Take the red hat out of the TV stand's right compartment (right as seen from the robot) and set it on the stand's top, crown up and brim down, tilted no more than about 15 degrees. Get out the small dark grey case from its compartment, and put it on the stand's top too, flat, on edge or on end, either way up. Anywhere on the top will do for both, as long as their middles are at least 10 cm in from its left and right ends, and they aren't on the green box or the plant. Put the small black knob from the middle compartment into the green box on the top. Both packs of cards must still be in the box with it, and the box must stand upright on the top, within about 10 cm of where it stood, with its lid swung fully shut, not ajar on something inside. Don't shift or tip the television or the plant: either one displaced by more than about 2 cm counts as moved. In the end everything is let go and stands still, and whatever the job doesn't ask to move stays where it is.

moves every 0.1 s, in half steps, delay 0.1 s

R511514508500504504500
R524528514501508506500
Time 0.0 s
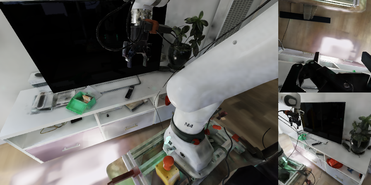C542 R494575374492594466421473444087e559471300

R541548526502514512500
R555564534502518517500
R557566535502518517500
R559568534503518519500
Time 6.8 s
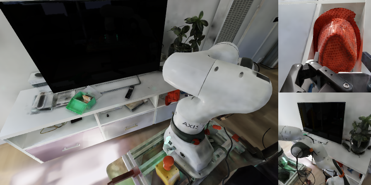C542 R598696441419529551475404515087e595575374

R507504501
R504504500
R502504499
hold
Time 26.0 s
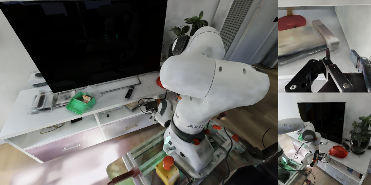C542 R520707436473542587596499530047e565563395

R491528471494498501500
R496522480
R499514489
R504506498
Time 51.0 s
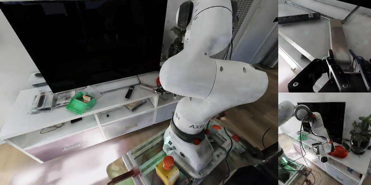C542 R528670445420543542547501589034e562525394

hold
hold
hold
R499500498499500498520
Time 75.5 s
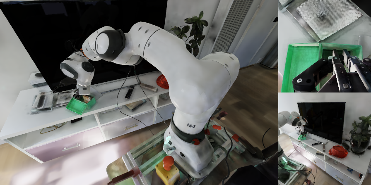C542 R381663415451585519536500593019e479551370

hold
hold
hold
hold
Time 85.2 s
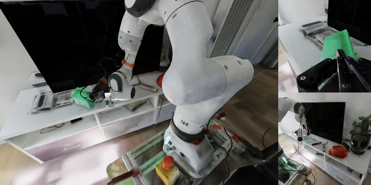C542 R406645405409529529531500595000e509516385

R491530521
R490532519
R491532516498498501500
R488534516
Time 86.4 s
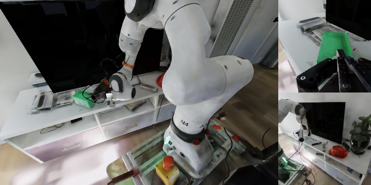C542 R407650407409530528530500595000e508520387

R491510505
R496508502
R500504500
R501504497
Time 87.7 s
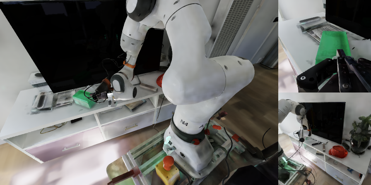C542 R410650408409531528530501596000e511519387

R575414482
R551428481
R530440484
R515450485503500505500
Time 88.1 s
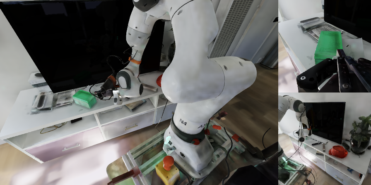C542 R419644407409532528530501595000e516511386

R509456488503500505500
R509460491503500505500
R509460495503500505500
R510464497
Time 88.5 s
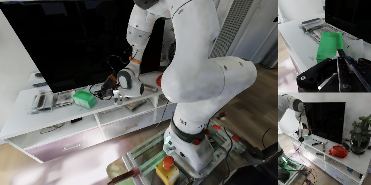C542 R419642405409531528529501596000e517509385

R509472500
R506484499
R502494499
hold
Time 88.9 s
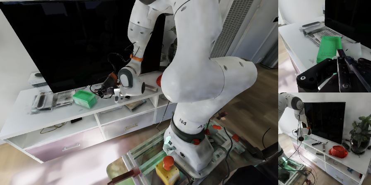C542 R421638405409530528530501596000e518506383

R497506499
R496506500
R496506502
R496506502
R496508502
R496508502
R496508502
R496506502
R497506504
R497504504
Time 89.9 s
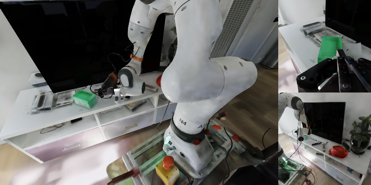C542 R421638405409529528529501596000e518506383

R497502504
hold
hold
hold
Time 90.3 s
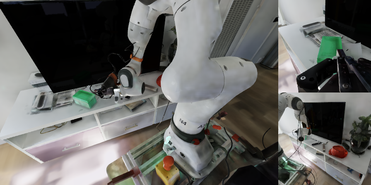C542 R421638405409529528530501596000e518506384

hold
hold
R500500500502500499540
R500500500502500499540
R502500499502500499540
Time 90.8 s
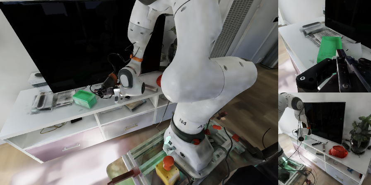C542 R420638405409529528530501596006e518506384

R502500499502500499540
R502500499502500499540
R500500500502500499540
R502500499502500499540
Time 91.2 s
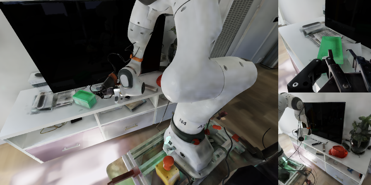C542 R420638405409529528529501596041e518506384

R502500499500500500540
R502500499500500500533
R500500500500500500524
R502500499500500500516
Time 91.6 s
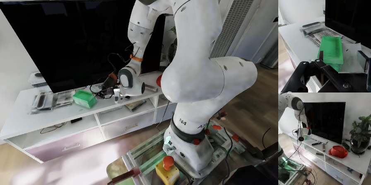C542 R420638405409529528529500596075e518506384

R500500500500500500507
hold
hold
hold
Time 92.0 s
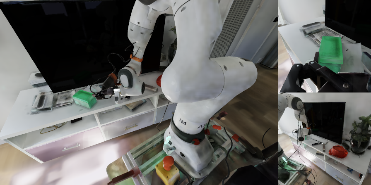C542 R420638405409529528529500596086e518506384

hold
hold
hold
hold
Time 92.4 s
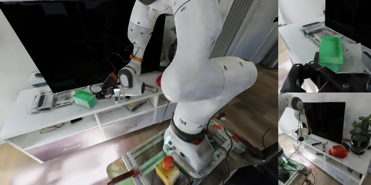C542 R420638405409529528529500596086e518506384

hold
hold
hold
hold
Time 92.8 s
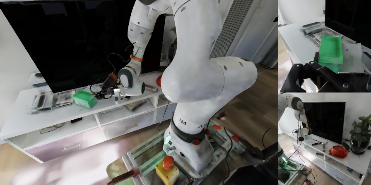C542 R420638405409529528529500596086e518506384

hold
hold
hold
hold
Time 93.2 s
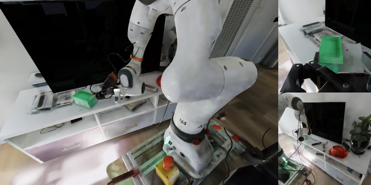C542 R420638405409529528529500596086e518506384

done
